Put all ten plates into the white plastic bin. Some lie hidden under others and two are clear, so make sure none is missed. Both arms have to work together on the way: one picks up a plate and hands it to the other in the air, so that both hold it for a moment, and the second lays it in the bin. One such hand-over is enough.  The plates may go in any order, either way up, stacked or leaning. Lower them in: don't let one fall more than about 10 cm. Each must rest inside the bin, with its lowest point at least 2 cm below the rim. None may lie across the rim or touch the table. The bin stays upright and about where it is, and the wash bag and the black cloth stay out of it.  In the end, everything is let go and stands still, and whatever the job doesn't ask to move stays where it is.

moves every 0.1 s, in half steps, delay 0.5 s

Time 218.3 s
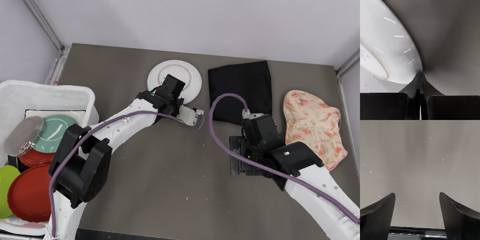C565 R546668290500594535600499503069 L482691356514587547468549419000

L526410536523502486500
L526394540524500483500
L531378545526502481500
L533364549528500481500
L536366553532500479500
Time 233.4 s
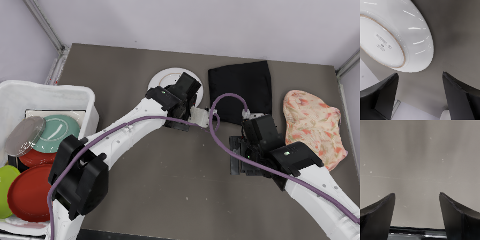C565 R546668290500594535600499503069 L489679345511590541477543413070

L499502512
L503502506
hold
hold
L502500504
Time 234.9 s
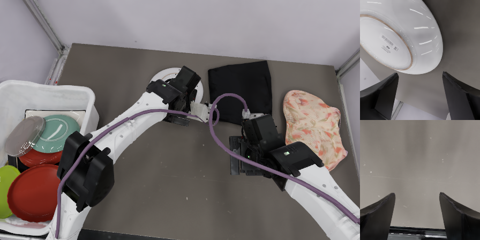C565 R546668290500594535600499503069 L489679349510591540476541412070

L500532498
L499538494
L497538494
L499536494
L500534496
L500536496
L500536496
L502536496
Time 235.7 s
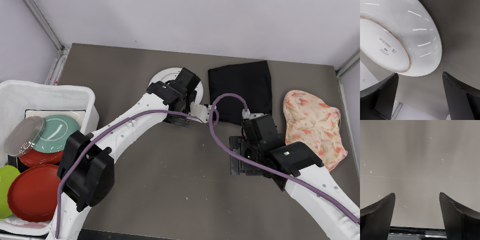C565 R546668290500594535600499503069 L489682349510591540476541412070

L500536496
L500534496
L499528494
L499522494
L499518494
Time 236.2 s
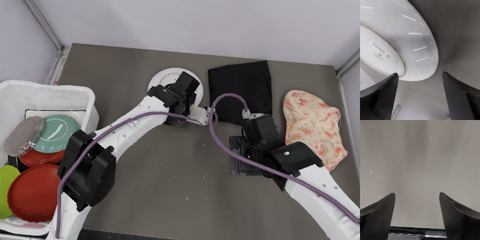C565 R546668290500594535600499503069 L489685349511591540476541412070

L499516494
L499516494
L499516494
L499514494
L500510496
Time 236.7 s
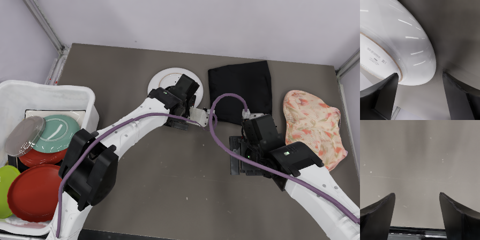C565 R546668290500594535600499503069 L489687349511591540476542412070

L498510496
L498510496
L498510496
L498510496
L498510496
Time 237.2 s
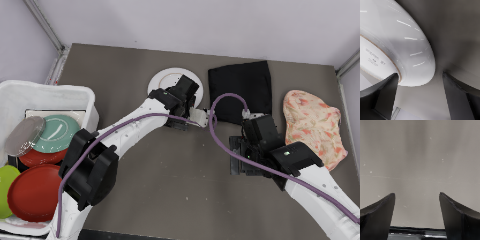C565 R546668290500594535600499503069 L489688349511591540476542412070

L498510496
L498510496
L498510496
L498510496
L498514498
L498516498
L498516502
L498518504
L499518508
L501518510
L501518512
L501518514
L499518512
L497518508
L497518506
L496518504
L496518504
L496518504
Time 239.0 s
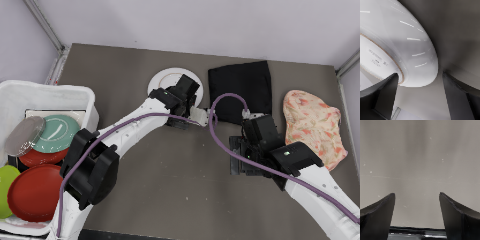C565 R546668290500594535600499503069 L490688350511590541476543413070

L496518502
L494518501
L494518497
L494518497494500503500
L494518497
L493516495
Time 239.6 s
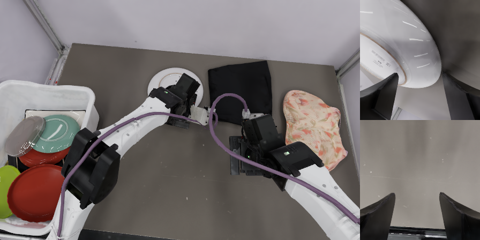C565 R546668290500594535600499503069 L490688351511590542476543413070

L493518493
L493518493
L493518493
L493518491494500503500
L493518491492500503500
L493520489492500503494
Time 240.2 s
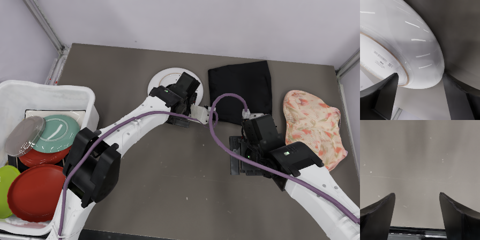C565 R546668290500594535600499503069 L490688352512590542476543413070

L493520489492500503494
L493520489492500503489
L493518491494500503493
L493518493496500502487
L493518495498498502492
L493518495498498502460
L493518495498498502460
L493518495500498500460
L493516495504498500490
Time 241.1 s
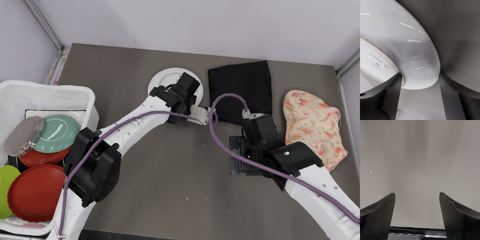C565 R546668290500594535600499503069 L490689351511591539475541412057

L493516495510498499490
L493514495514498497490
L493512495520498498490
L494510497522498498490
L494510497522498498490
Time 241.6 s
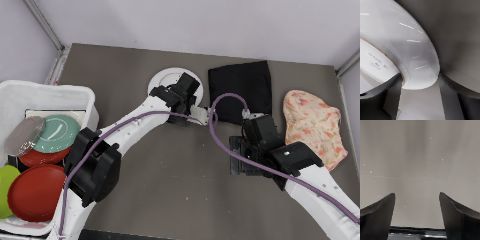C565 R546668290500594535600499503069 L490689351511591539475541412057

L494508497522496498490
L494502497520496498490
L494498499518496498490
L494492499516496498490
L494486499514496499490
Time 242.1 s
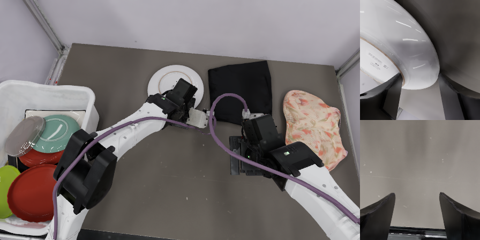C565 R546668290500594535600499503069 L490688350515587547476550417057

L494478499510496499490
L496468498508496499490
L496458498506496499490
L496446498506496499490
L496432498506496499490
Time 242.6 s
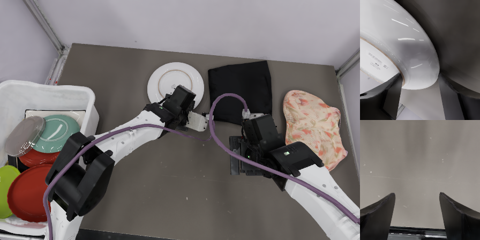C565 R546668290500594535600499503069 L490688350517582555477558422057

L496420498506496499490
L496408500508496499490
L498394504510496497490
L501394510514496495490
L505394514517496492490
L508392521521494490490
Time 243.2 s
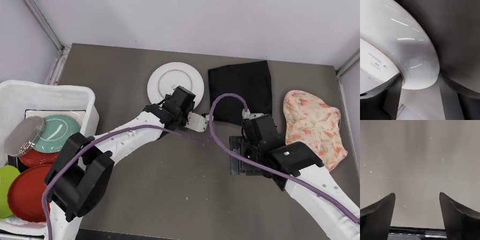C565 R546668290500594535600499503069 L489688349516582554476557421057

L510392523523494490490
L510392523523494490490
L510392523523494490490
L511392525525494487490
L513394527525496487490
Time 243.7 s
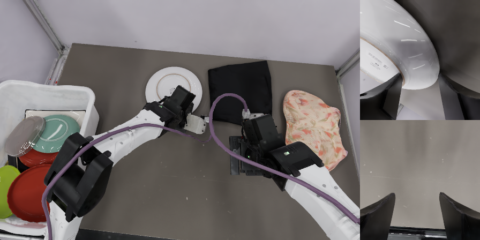C565 R546668290500594535600499503069 L488688347513586550474551418057

L515394531527496487490
L516398535527498487490
L513414533525498489490
L511444525519498492490
L508478515512500497490
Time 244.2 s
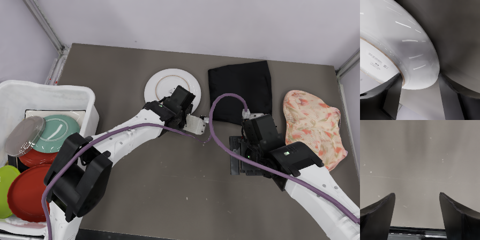C565 R546668290500594535600499503069 L487688345512587547474549417057

L505506506
L504522498
L504524496
L504522496
L502522496
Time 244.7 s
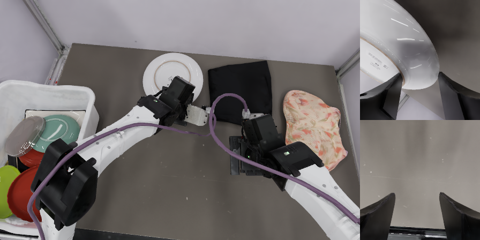C565 R546668290500594535600499503069 L488673349515580558479560423057

L502524496
L502524496494502503490
L501524494494502503490
L501522494494502503490
L499522494494502503490
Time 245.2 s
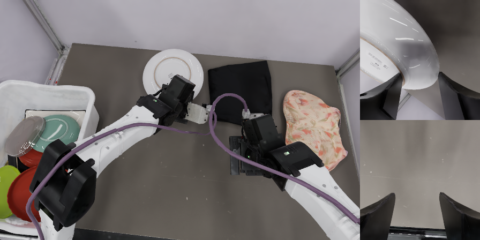C565 R546668290500594535600499503069 L488672350516579560480562424057

L499516494
L502508496
L502504496
L502502496
L502502496
L500502496
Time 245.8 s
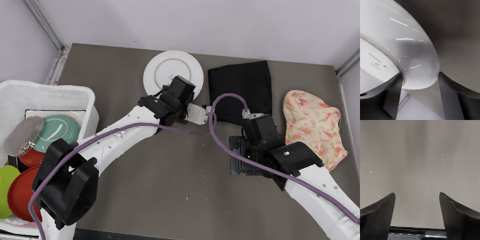C565 R546668290500594535600499503069 L488674350515579559479561423057

L500502496
hold
hold
hold
hold
hold
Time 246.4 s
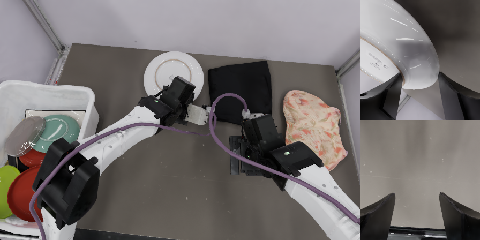C565 R546668290500594535600499503069 L489674350516580558479560423057

hold
hold
hold
L465466490498498500490
L431432479496494502490
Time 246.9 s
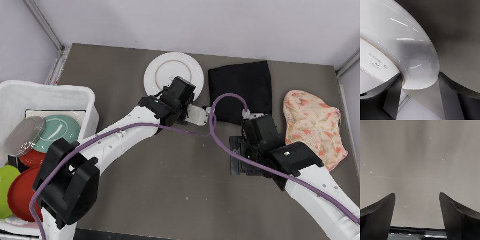C565 R546668290500594535600499503069 L488675350516580558479560423057

L398402466494492503490
L379362460498490500490
L403368478506490497490
L405368474508490497490
L406386462504492500490
L402416446496494502460
L399430442492492503460
L400434448494490503460
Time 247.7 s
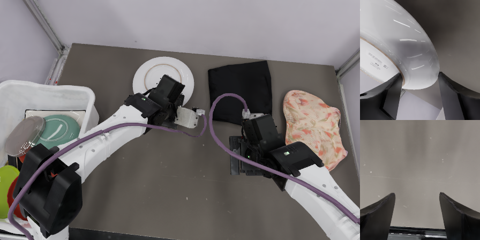C565 R546668290500594535600499503069 L475665344512584553480555419057

L424448462498492502490
L425462457498492500490
L423474454496492500490
L410478449496492498490
L423476458498492498490
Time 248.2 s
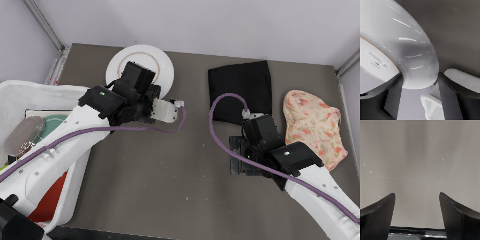C565 R546668290500594535600499503069 L460649338509583555484555418055

L421476458500490498490
L425478457500490496490
L418486450498490496490
L433488457498492496490
L427488455498490498490
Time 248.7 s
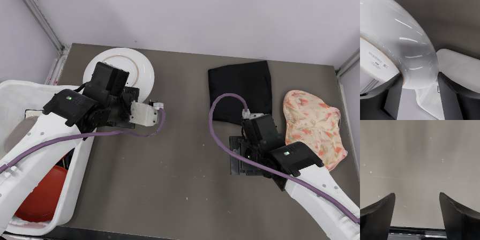C565 R546668290500594535600499503069 L446646331505585552488552416055

L429490455498490496490
L422496448498490496490
L435496454498492496490
L433496453498492496490
L437498452498492496490
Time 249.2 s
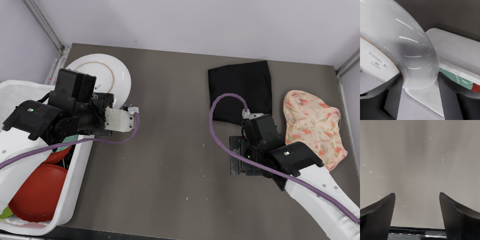C565 R546668290500594535600499503069 L433644324502586552494552415055

L430502447495492494490
L441502452496492496490
L441504450496492496490
L442508448496494496490
L438512440493492495490
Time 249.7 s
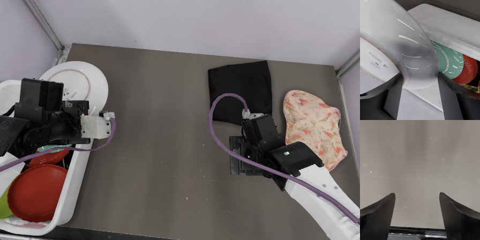C565 R546668290500594535600499503069 L420643317499586551501551414055

L448510449495494494490
L452520449493494495490
L460534446491498495490
L460546440489500493490
L469538449491500493490
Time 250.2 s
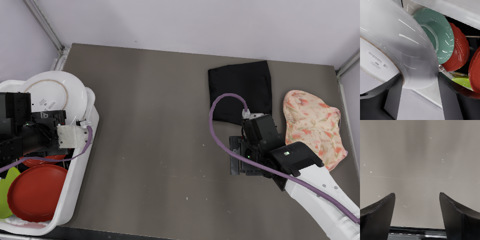C565 R546668290500594535600499503069 L407643308496587549508549413055

L479546454489504495490
L492556459489508495490
L498562462491510493490
L499568472491510493490
L496562484495506494490
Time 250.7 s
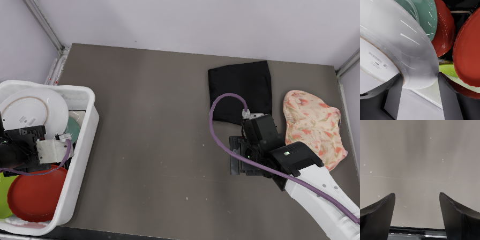C565 R546668290500594535600499503069 L395648297492589544515545412055

L501550492497504492490
L507548487493502491490
L512540481489500487518
L514534476486500485518
L516532476486498485517
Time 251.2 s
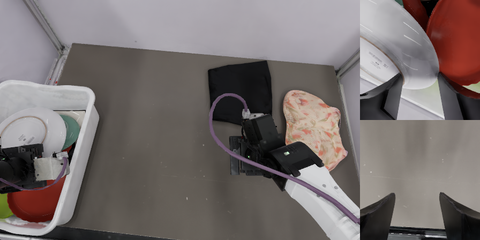C565 R546668290500594535600499503069 L391657290491592539512540409055

L519536468484498484500
L522528462482500484500
L524520457480500482500
L523502453480500482500
L523486449478498482500
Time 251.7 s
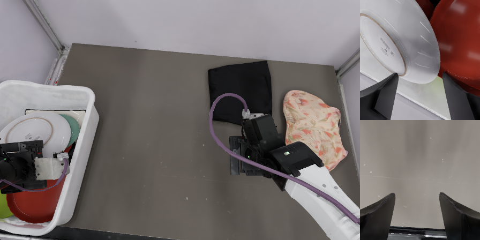C565 R546668290500594535600499503069 L389657292489590543509544411071

L525464451478500480500
L527454451476500480500
L529472449472500479500
L531496449469500477500
L531532449465500475500
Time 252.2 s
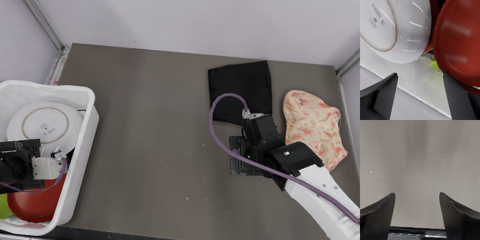C565 R546668290500594535600499503069 L389654292488588546509547412072

L529548451465500475500
L528550457469500477500
L526546461472500479500
L524544463474500479500
L525544465474500479500
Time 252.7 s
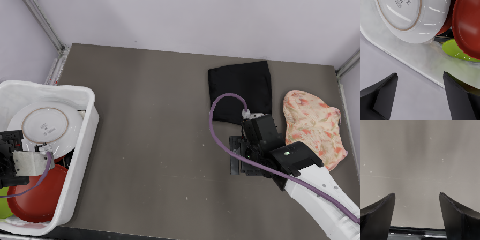C565 R546668290500594535600499503069 L388638292486586549508550414072

L523540467476500480500
L521528470482500486500
L515516474487500489500
L510510479491498493500
L505506485496498496500
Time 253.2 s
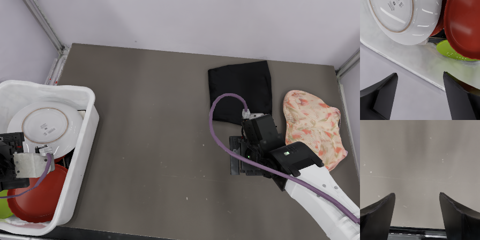C565 R546668290500594535600499503069 L389640290489589545509546412072

L501502494
hold
hold
hold
hold
